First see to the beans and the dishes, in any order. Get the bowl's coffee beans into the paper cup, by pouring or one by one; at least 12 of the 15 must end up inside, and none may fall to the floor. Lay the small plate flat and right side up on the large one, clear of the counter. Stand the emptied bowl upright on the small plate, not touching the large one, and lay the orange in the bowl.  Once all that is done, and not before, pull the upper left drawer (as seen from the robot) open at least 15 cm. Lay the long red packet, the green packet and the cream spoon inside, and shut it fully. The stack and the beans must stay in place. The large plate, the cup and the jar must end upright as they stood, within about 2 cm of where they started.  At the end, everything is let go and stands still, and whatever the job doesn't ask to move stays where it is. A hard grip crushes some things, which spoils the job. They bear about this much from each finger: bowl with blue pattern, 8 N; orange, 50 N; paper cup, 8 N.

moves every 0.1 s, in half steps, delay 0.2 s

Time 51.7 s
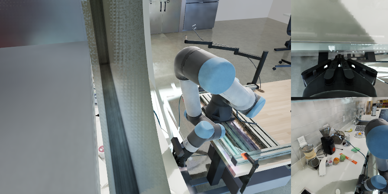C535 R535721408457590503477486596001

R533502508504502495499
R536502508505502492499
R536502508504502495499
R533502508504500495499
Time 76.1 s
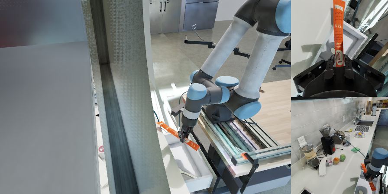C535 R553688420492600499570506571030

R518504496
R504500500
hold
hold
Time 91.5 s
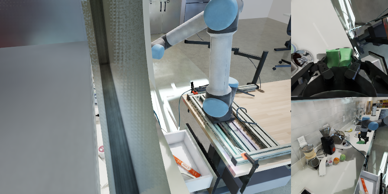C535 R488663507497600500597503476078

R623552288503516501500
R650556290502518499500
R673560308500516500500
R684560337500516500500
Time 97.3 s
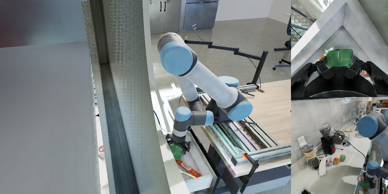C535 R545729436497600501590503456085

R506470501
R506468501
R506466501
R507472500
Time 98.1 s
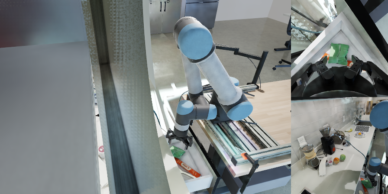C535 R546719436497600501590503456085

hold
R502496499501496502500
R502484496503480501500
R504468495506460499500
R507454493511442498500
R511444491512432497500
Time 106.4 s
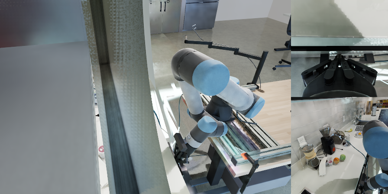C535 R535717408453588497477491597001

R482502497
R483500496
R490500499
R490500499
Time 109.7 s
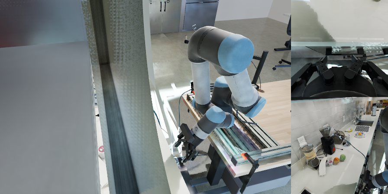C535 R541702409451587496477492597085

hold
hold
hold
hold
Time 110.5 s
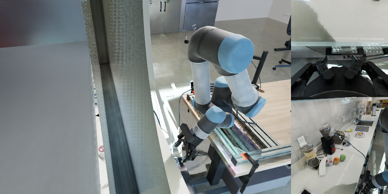C535 R541702409451587496477492597085

done
